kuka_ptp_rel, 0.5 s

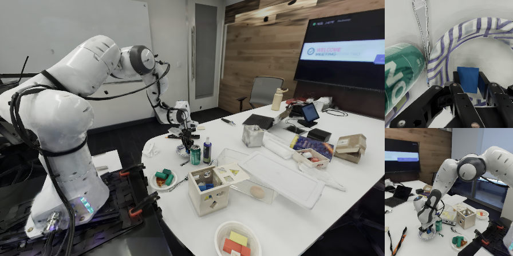R joints 38 60 -11 -95 -1 147 30, 564 267 34, 0 -21 -98, -4 98 -21, 30. Camera 126 -511 649, 46 77 -44, 86 -52 0

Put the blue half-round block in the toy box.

PTP_REL {A1 -1.88, A2 -15.52, A3 -0.14, A4 -8.29, A5 -0.44, A6 -8.57, A7 -8.67}
GRIP(0.2)
